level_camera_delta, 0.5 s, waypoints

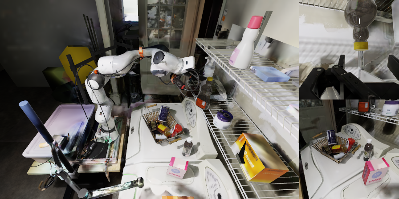R 321 424 762, 83 47 31, -35 0 94, 68. Camera 1004, 0 63 78, 100 0 0

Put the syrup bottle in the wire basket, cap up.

R571538530500500500499
